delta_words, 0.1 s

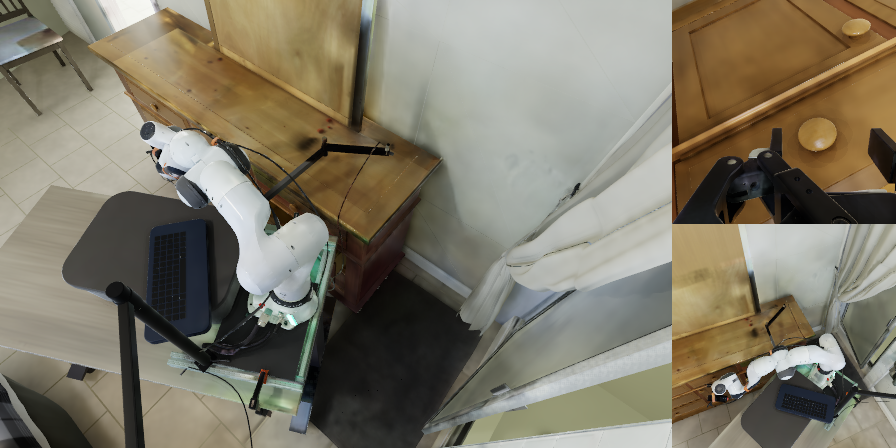R -603 1192 1135, 14 85 50, -50 -38 78, 66. Camera 1071, 0 84 54, 100 0 0

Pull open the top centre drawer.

R right 5 down 42 away 30 tipaway 8 ccw 4
